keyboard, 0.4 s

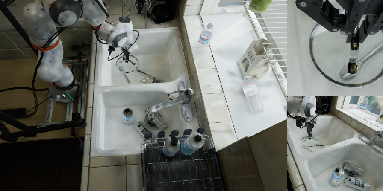R -119 1065 827, -4 100 -3, -16 -4 -99, 16. Camera 931, 0 89 45, 100 0 0

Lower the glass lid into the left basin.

> a2 f24 w1 q2 x16
